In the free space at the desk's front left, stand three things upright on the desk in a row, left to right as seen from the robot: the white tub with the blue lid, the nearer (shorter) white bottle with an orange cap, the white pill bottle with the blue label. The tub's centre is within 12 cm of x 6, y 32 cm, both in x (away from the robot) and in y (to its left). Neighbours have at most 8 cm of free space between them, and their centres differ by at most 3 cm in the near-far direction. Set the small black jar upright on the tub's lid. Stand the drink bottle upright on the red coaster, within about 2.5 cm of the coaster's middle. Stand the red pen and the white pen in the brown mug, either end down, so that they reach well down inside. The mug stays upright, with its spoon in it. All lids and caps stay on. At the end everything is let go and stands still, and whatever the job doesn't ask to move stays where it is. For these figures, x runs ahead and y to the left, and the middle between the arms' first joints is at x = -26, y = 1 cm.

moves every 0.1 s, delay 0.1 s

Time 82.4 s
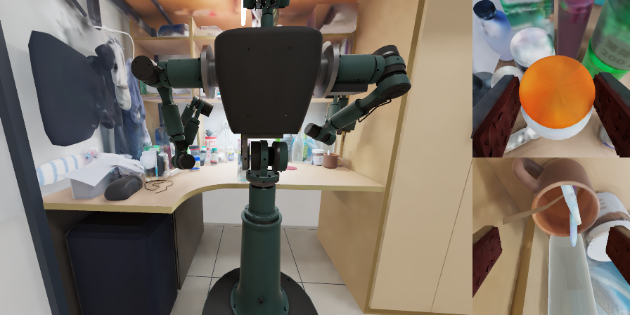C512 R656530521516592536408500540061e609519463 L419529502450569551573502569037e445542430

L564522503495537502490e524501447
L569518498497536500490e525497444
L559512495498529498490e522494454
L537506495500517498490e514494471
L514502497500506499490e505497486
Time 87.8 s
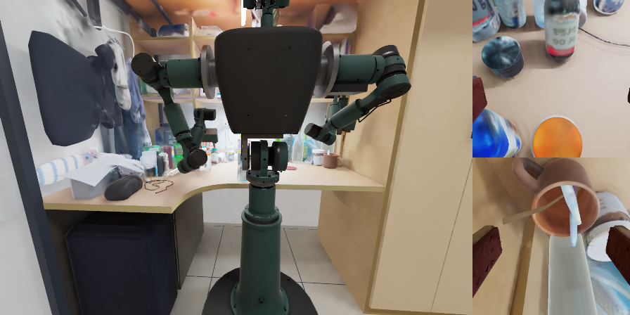C512 R656530521516592536408500540061e609519463 L459541524504569572600500495076e456541421

L496512517494491499500e500498524
L492517525492487499500e500496535
L488519528490484499500e500493541
L482520529489480498500e500489546
L479519528489477497500e500486547
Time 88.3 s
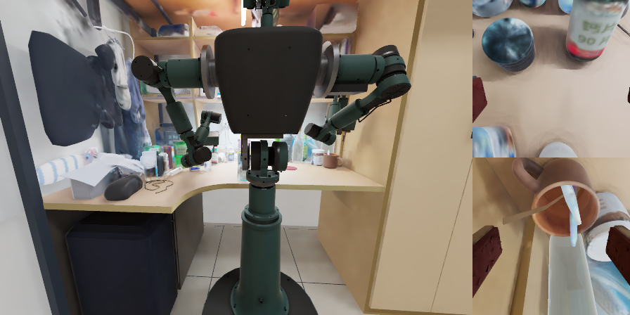C512 R656530521516592536408500540061e609519463 L455550535491579560598498518076e456539434

L478517523489477497500e501483544
L480512519490478496500e501481541
L483508514491480496500e501482535
L488504509493485497500e501485526
L494501506496492498500e501491515
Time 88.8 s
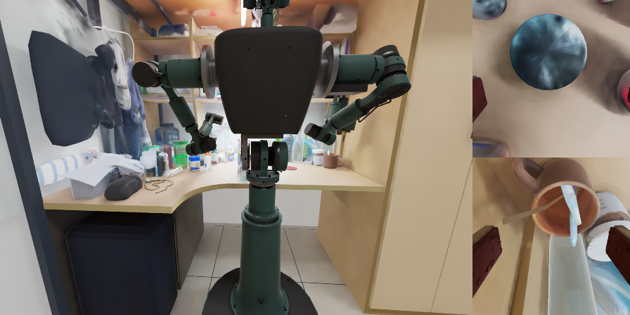C512 R656530521516592536408500540061e609519463 L444559545476591535582499557076e457531454

L498500503e500497505
hold
hold
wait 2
L499503501499498499500e500499502
L494511505496492496500e498493512
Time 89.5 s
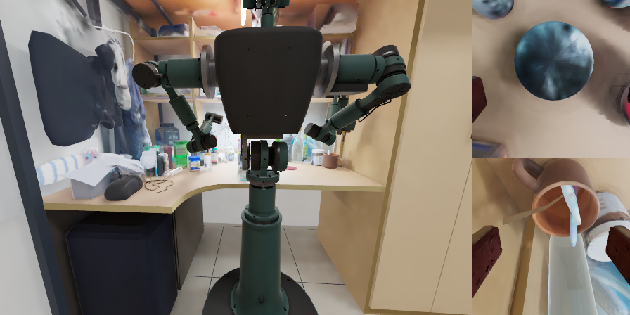C512 R656530521516592536408500540061e609519463 L443559546476591533580499560076e456528459

L490518510493486493500e495486522
L491520511491482491500e494480529
L494519508490482489500e494477529
L499514505492484489500e495479524
L501506503495490493500e497486515
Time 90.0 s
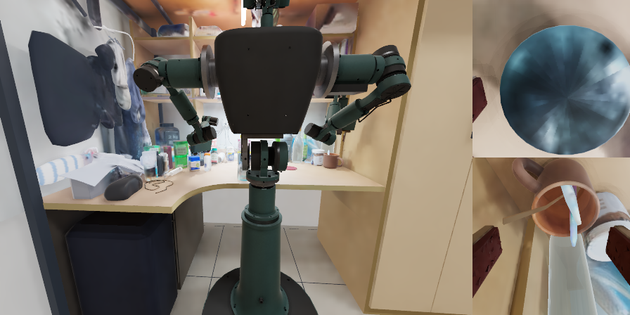C512 R656530521516592536408500540061e609519463 L440569549485598512560499580076e454520469

L501501502498497497500e499494507
hold
hold
hold
hold
L500501500500500500471
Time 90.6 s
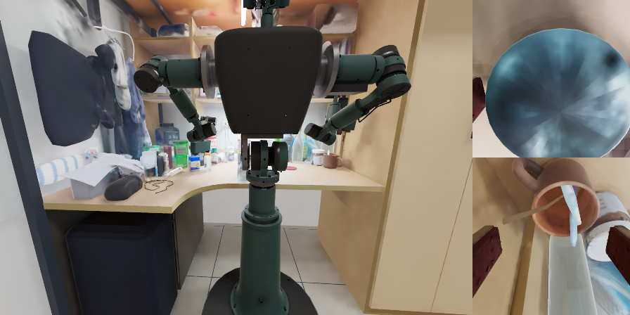C512 R656530521516592536408500540061e609519463 L440570549489599508555499583076e454517472

L500500500500500500471
L500500500500500500485
L500500500500500500489
L500500500500500500489
L500500500500500500489
L500486498
L500473497
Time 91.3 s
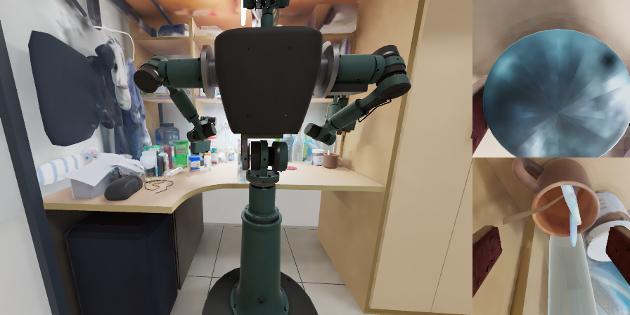C512 R656530521516592536408500540061e609519463 L440568549489599508555499584058e454517473

L500463492
L499459486
L498461479
L498463474
L498468469
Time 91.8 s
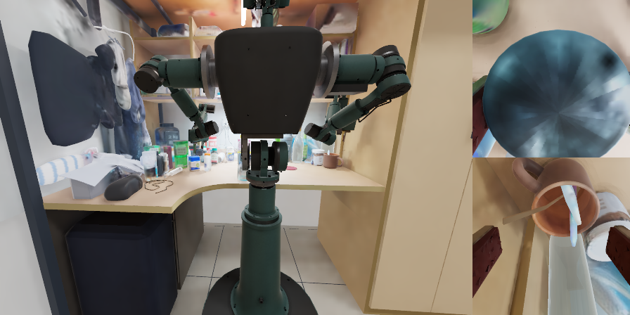C512 R656530521516592536408500540061e609519463 L439547540489599509555499583058e457515473

L498471466
L499484480
L500497495
hold
hold
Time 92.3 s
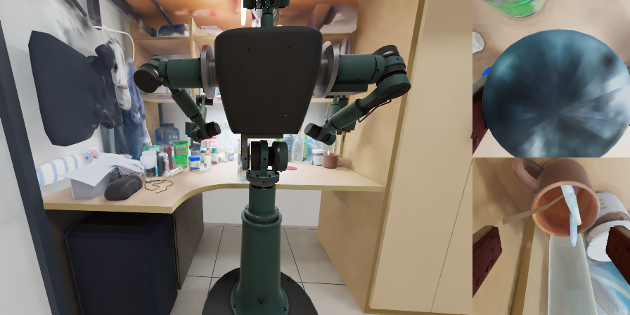C512 R656530521516592536408500540061e609519463 L439540531489599509555499584058e460518469

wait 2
L500504492e502505494
L498511474e506516479
L497517460e508523469
L498516465e506519472
L499508483e503509487
L500503496
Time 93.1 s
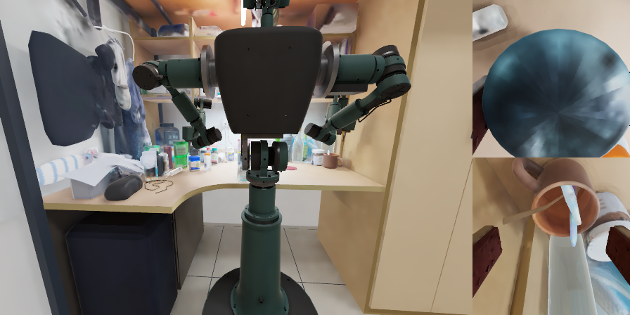C512 R656530521516592536408500540061e609519463 L438546518489599508555499583058e462524461

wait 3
L499501500
L499503500
L500504500
L500504500500499501490
L500502500
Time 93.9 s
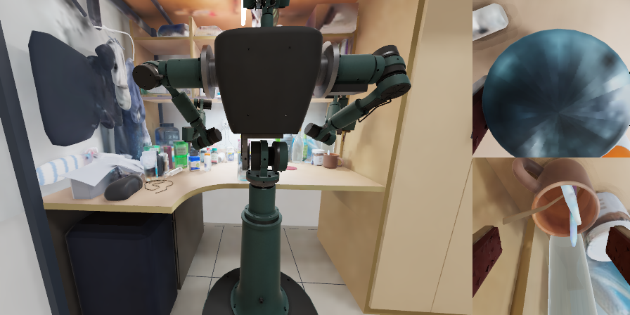C512 R656530521516592536408500540061e609519463 L438547518488599509555499584058e462524460

L500502500
L500504500
L500504500
L499504500
L500504500
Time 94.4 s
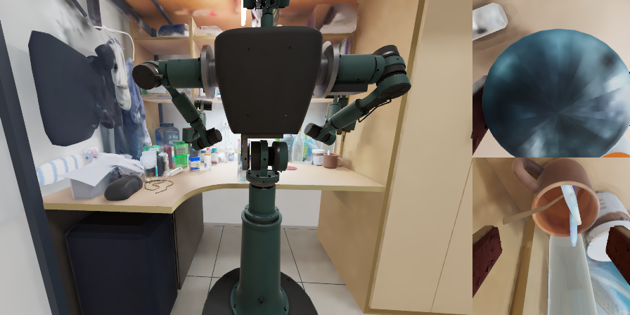C512 R656530521516592536408500540061e609519463 L438548518488599509555499584058e462525459

L500500500
L500500500
L500500500
L500499500
L500499499
hold
L500500500500500500518
L500500500500500500518
L500500500500500500509
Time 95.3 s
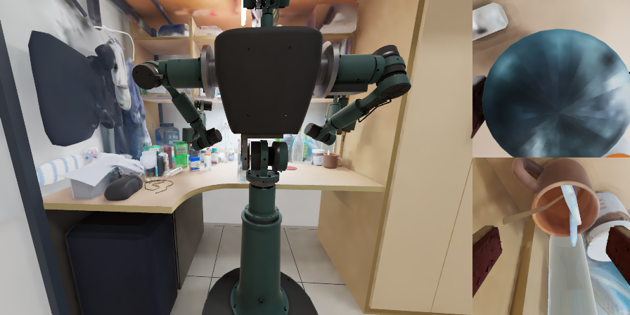C512 R656530521516592536408500540061e609519463 L437548518488599509554499584071e463525459

hold
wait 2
L500488500
L501477500
L500473501500500500493
L499473501500500500493
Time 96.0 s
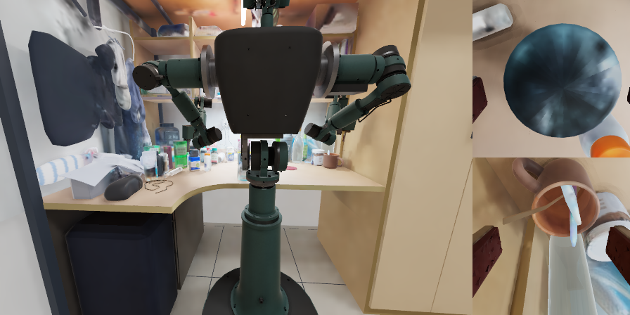C512 R656530521516592536408500540061e609519463 L438541517488599508555500584072e463523462

L499483501
L500496501
hold
hold
L502499506501502501500e500499501
L508498521503506503500e501496504
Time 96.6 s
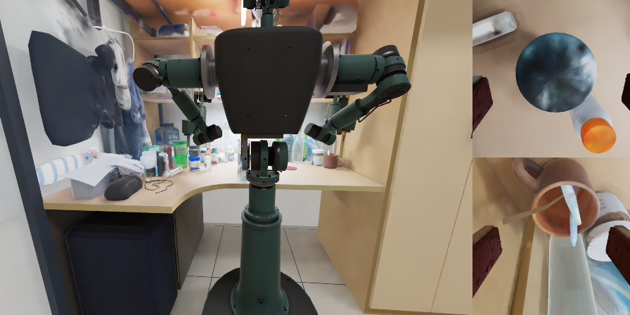C512 R656530521516592536408500540061e609519463 L438537519488599509555499583069e463519466

L518496541506512505500e502492508
L530494557509517506500e503489511
L542494566510520508500e504486513
L552493569511523508500e505483515
L560495565510524507500e505482515
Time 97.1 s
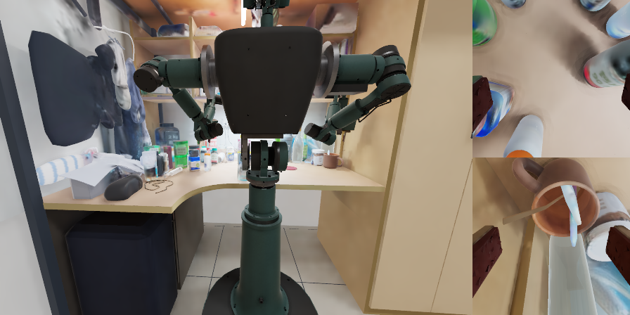C512 R656530521516592536408500540061e609519463 L453535545481595527577497564069e464515470

L565498559510523506500e505481514
L565501550510522506500e505482513
L559503539508520505500e505484511
L549505528506516504500e504485509
L536505519504511502500e503488507
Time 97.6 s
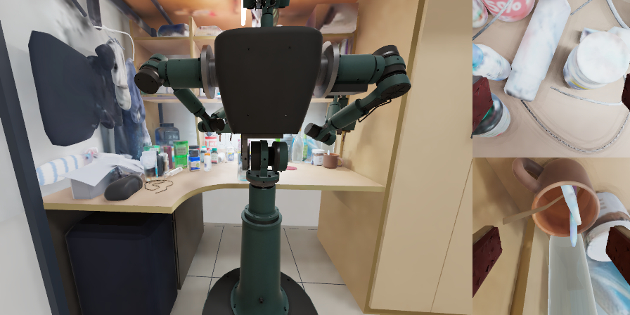C512 R656530521516592536408500540061e609519463 L488536573488586550597499525069e466506477

L520503510502506501500e502493504
L508501504e501497502
L502500501
hold
hold
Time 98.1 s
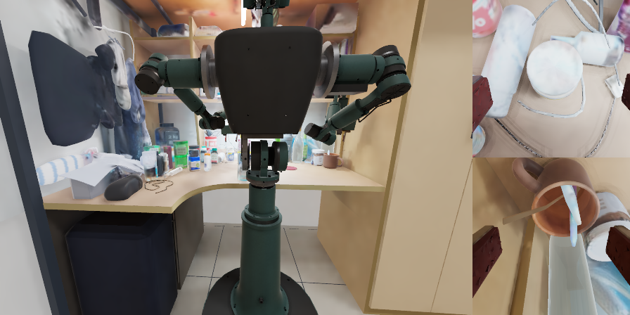C512 R656530521516592536408500540061e609519463 L493537576489585552598500520069e467502479

hold
L500504503e499499501
L501514508500498500500e497496504
L501525513500496500500e496492508
L497531514500495500500e495490509
L494528513500495500500e495490509
L494519508500496500500e497492506
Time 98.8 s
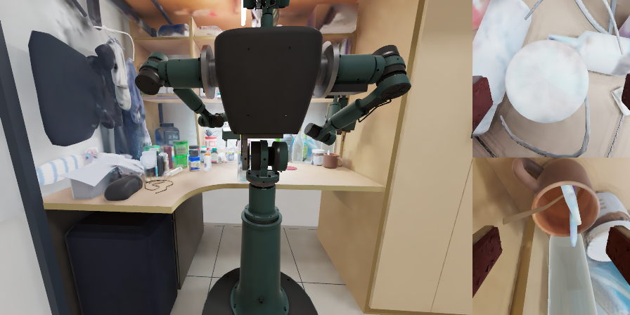C512 R656530521516592536408500540061e609519463 L493549582486585551596499527069e465500482

L497506503e499497503
hold
hold
hold
hold
L500500500500500500470
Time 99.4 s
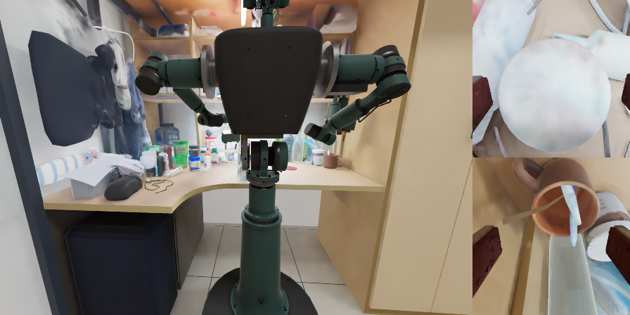C512 R656530521516592536408500540061e609519463 L492551582485585551596499529069e465499483

L500500500500500500470
L500500500500500500484
L500500500500500500489
L500500500500500500489
L500500500500500500489
L500487499
L499473498
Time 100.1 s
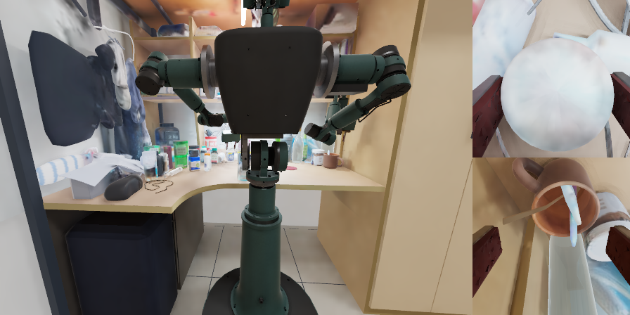C512 R656530521516592536408500540061e609519463 L492549582485585551596499529051e464499483

L496459495500509500490
L493451491500517500490
L500500500500500500490
L500500500500500500490
L509510503500496497490
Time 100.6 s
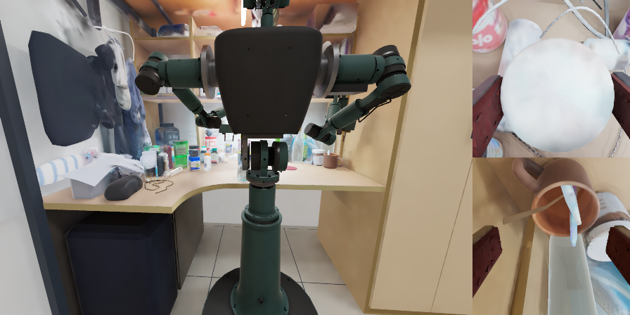C512 R656530521516592536408500540061e609519463 L489535579491585551599504512051e462501483

L510510504501496496490
L511517506501495496490
L510517502500494496490
L506518495499495496490
L506522493499495496490
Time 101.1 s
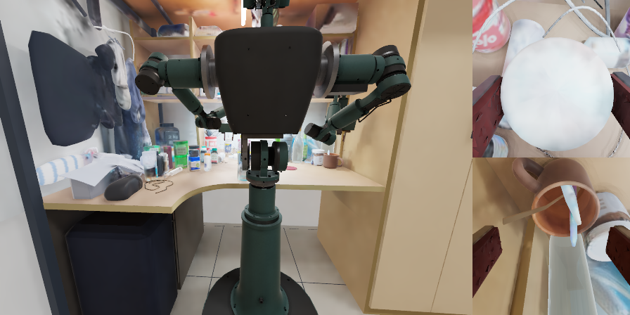C512 R656530521516592536408500540061e609519463 L488533578491585552599504511051e462502482

L508534494497495496490
L505519497e500504497
hold
hold
hold
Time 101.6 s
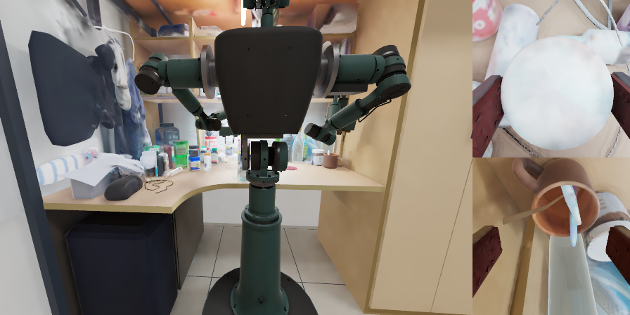C512 R656530521516592536408500540061e609519463 L490540578492586551599501515051e462504481

hold
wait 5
L500499500501499500490
L500497500
L500497501
L499496501502499500490
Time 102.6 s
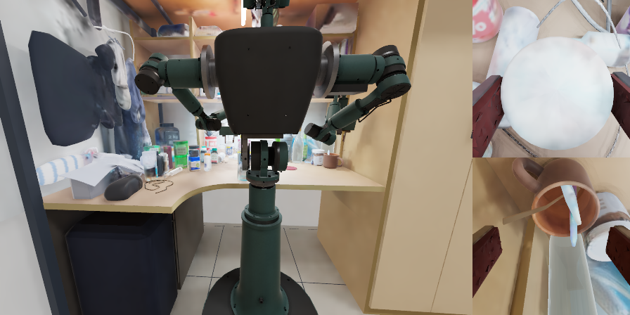C512 R656530521516592536408500540061e609519463 L490539578491585552599501516051e462504481

L499496501
L499497501
L500497501501500500490
L500496501
L499496501502499500490
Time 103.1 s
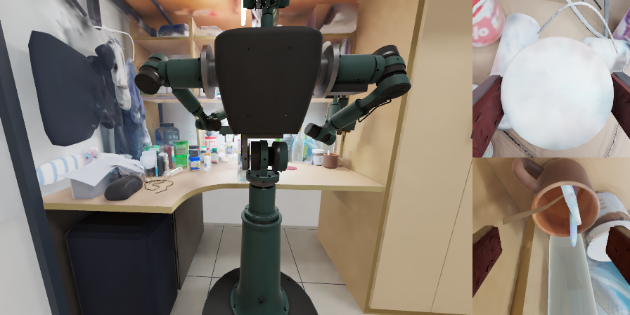C512 R656530521516592536408500540061e609519463 L490537578491584553599500516051e462504481

L500496501
L500497501
L499497500
L499497500502499500490
L500497500
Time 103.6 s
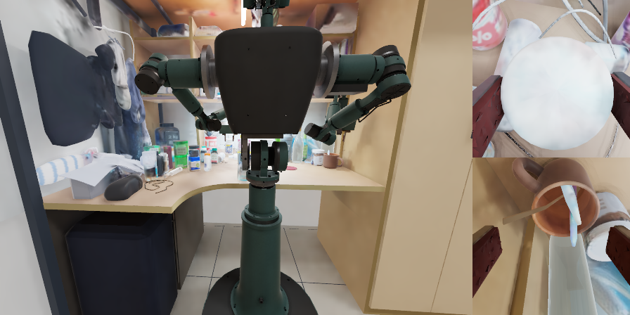C512 R656530521516592536408500540061e609519463 L489535579491583556599500517051e462504481

L500496499
L500496499501500500490
L500497500
L500497499502500500490
L500496499
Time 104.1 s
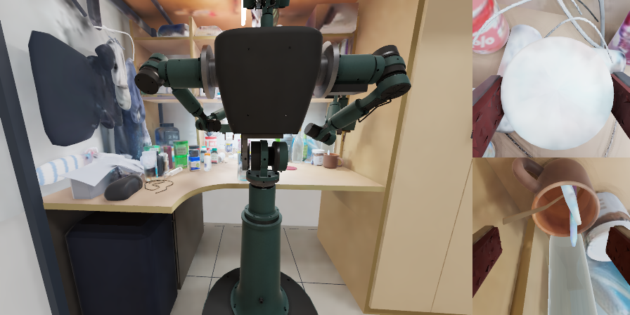C512 R656530521516592536408500540061e609519463 L490533579491581558599499517051e462505480

L500497499
L500496500501500501490
L500496499
L500497499502500500490
L500497499
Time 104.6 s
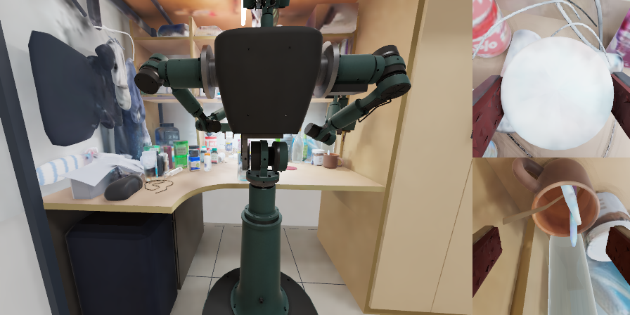C512 R656530521516592536408500540061e609519463 L490531578490580559599499517051e462506480

L500497499
L499496500501499501490
L500496500
L500496499502500500490
L500496499
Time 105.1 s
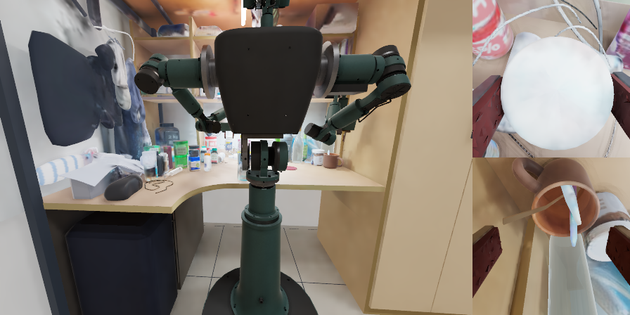C512 R656530521516592536408500540061e609519463 L490529578490579561599500517051e462506479

L500497499
L500497500501500500490
L500496500502500500490
L500497499
L500497499
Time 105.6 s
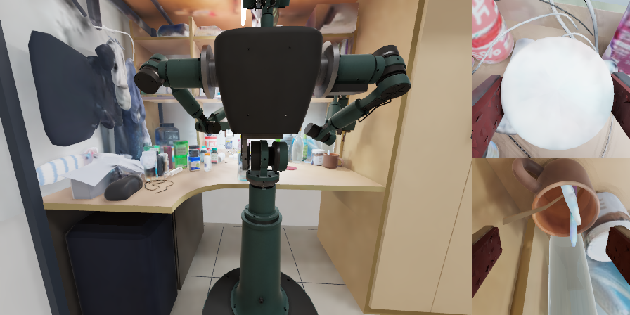C512 R656530521516592536408500540061e609519463 L490527578490578562599499517051e462507479

L500496499501500501490
L500496499502500501490
L500497499
L500497499
L500496498501499500490
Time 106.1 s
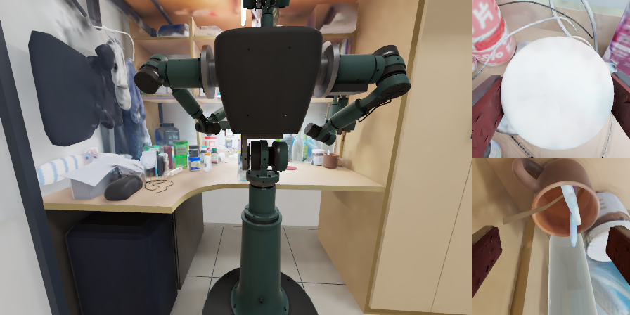C512 R656530521516592536408500540061e609519463 L490526577489577563599500517051e462508478

L499496499
L499497499502500500490
L500496499
L500497499
L500497499501500500490
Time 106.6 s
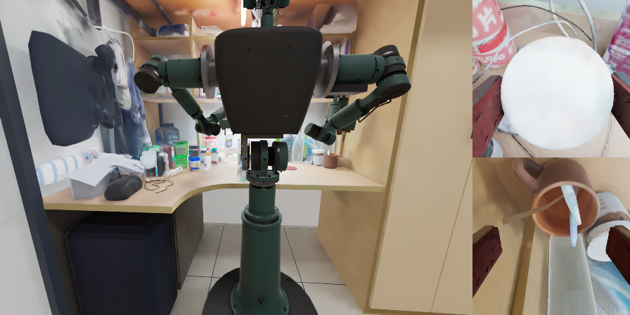C512 R656530521516592536408500540061e609519463 L490524576489575565599500517051e462509478

L500497498
L500496499502499500490
L500496499
L500497499
L500496499501500500490
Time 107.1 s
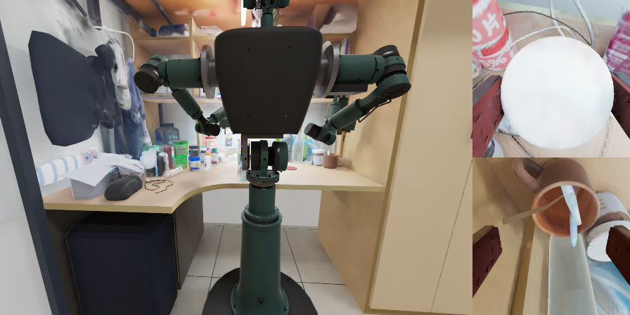C512 R656530521516592536408500540061e609519463 L490522576489574567598499517051e462509477

L500496499
L500496499502500500490
L500497498
L500497498
L499496499501500501490
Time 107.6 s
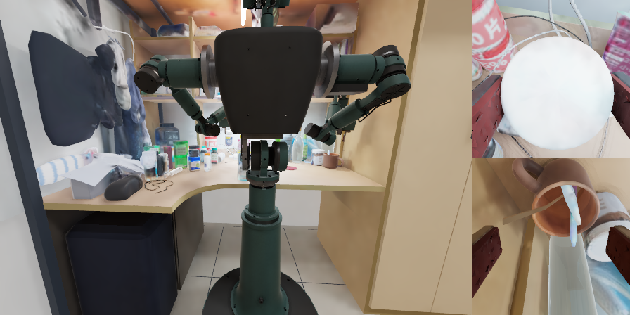C512 R656530521516592536408500540061e609519463 L490520575489572568599499517051e462510477

L500496499
L500497499502500500490
L500497499
L499497498
L500496499501499500490
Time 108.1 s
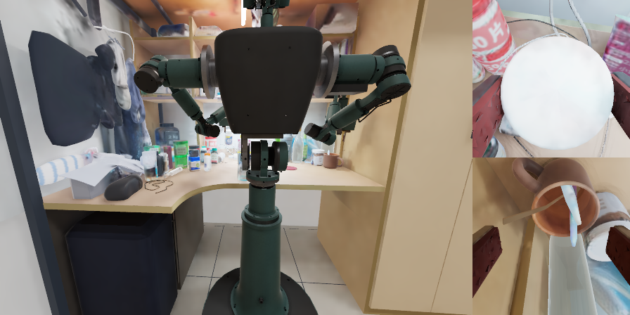C512 R656530521516592536408500540061e609519463 L490519575489571569599499517051e462510477

L500497500
hold
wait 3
L499502497499502500490e498502499
L497507489495506501490e494504499
L495512480489511501490e490506499
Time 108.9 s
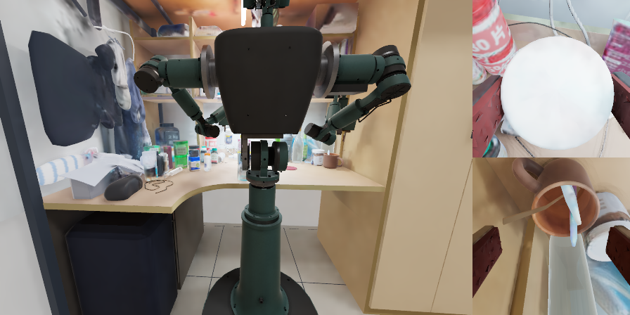C512 R656530521516592536408500540061e609519463 L489519573490572568599500513051e461511476

L494513472487516501490e488508499
L494512466487521501490e485510498
L495510464488523501490e484510498
L496506466490522501490e486508498
L497503472493519501490e489506498
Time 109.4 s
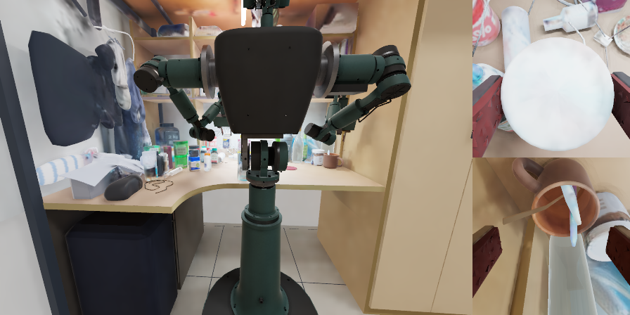C512 R656530521516592536408500540061e609519463 L487524555511586550597503475051e455515476

L498501482496512500490e492504499
L499501493499504500490e497502499
hold
hold
hold
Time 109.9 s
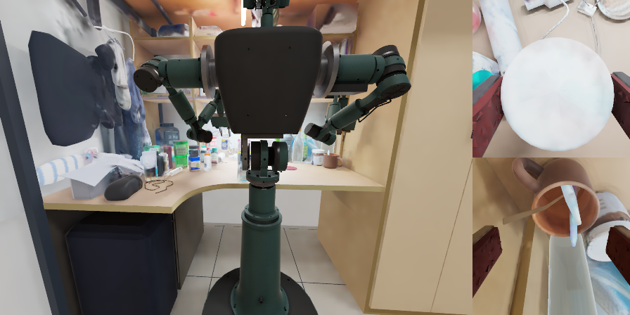C512 R656530521516592536408500540061e609519463 L486525551515588546594502465051e451518474

hold
L500503498499502500490e498501499
L499510494498508500490e493506496
L497520487497514500490e486512492
L496528479497520500490e480518487
L495532473497525499490e475521483
L494532468497527499490e473521481
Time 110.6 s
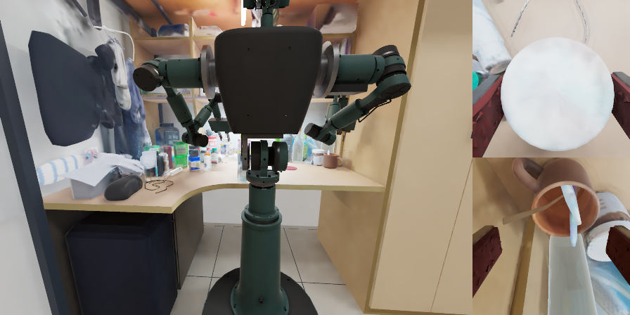C512 R656530521516592536408500540061e609519463 L485533544526589537581501442051e445522471

L493530463499529498490e470521478
L493526460500529496490e469520476
L493522460501528496490e471517476
L494516463502525496490e474513478
L495511467502521496490e477510480
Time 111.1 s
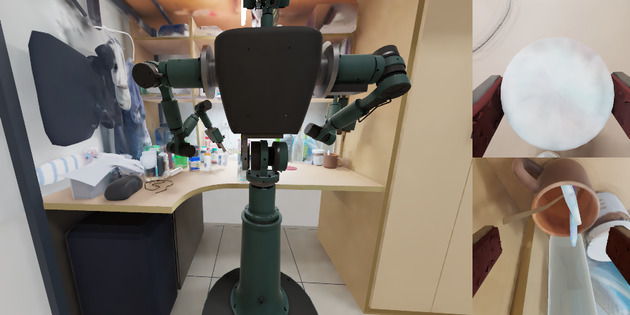C512 R656530521516592536408500540061e609519463 L482547524546587518539499408051e431532460

L496508474502516497490e483507484
L498504484502509498490e490505490
L499502494501503499490e496502495
hold
hold
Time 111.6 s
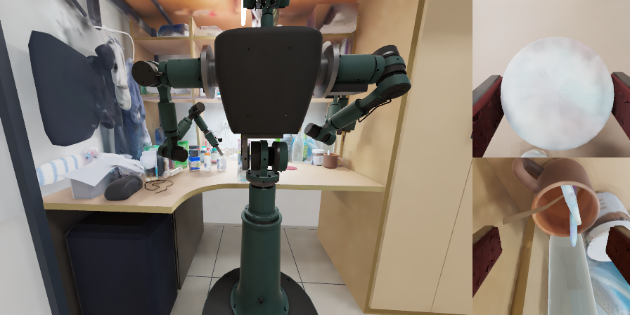C512 R656530521516592536408500540061e609519463 L481549515552585511520501402051e424535454

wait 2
L500502499
L500503499
L500503500
L501503500
L501503500
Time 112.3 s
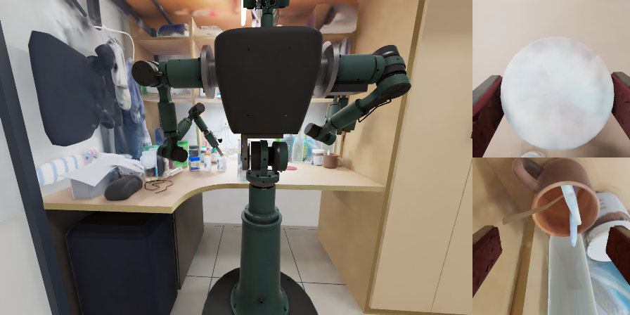C512 R656530521516592536408500540061e609519463 L481550515552584511520501402051e424536453

L500504500
L500504500
L500503500
L499503500
L500500500
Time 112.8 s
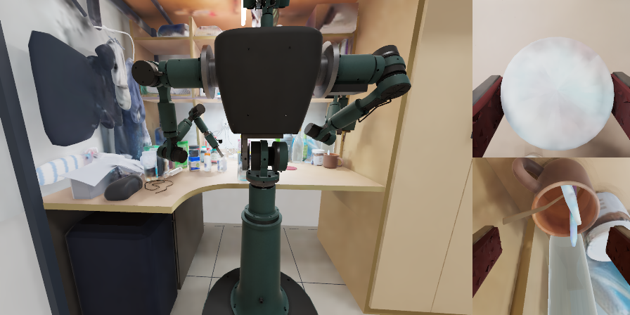C512 R656530521516592536408500540061e609519463 L481551515553584512520501402051e424536452

L500500500
hold
L499500500
L499499500
L500499499
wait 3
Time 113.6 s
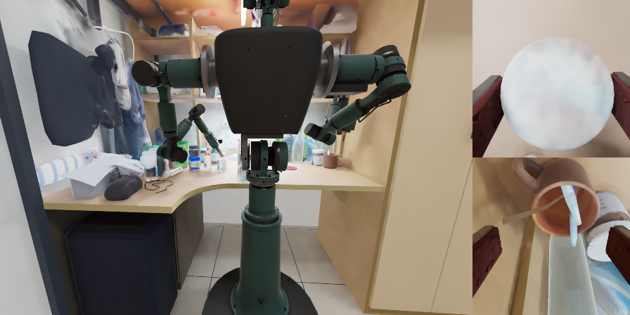C512 R656530521516592536408500540061e609519463 L481551515553584512520501402051e424536452

L500500500500500500519
L500500500500500500519
L500500500500500500510
hold
hold
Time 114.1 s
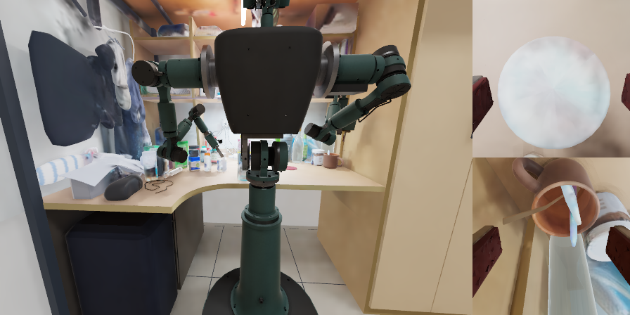C512 R656530521516592536408500540061e609519463 L481551515553584512520501402069e424535453

hold
L495487499
L490474497
L489466496
L491463494
L494462491500507497500
L497462489499515494500
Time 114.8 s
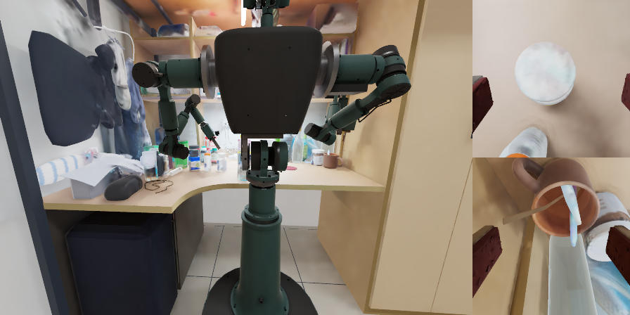C512 R656530521516592536408500540061e609519463 L476535511554584508516500401069e423531460

L502462487499518493500
L506463485499518492500
L504480491499509496500
L501494498
L500499500
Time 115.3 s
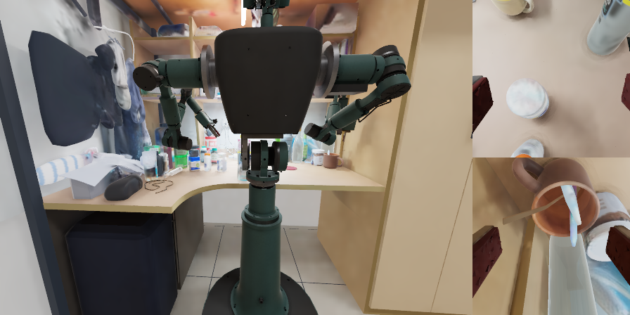C512 R656530521516592536408500540061e609519463 L477522506562578495494498400069e424525469

hold
hold
L509498496501505498500e500500501
L530492483501516493500e499497505
L551484466499527487500e498493509
L557478451496533483500e497490512
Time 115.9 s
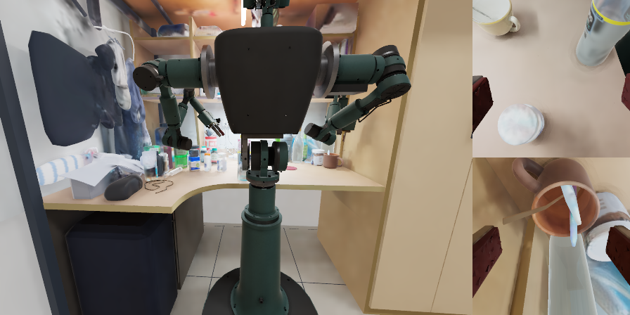C512 R656530521516592536408500540061e609519463 L490518498567572480471500404069e424523471

L551475444493532482500e497490512
L538477450491525485500e498491510
L521485469493514491500e499494507
L507494488497505497500e499497503
L501499498
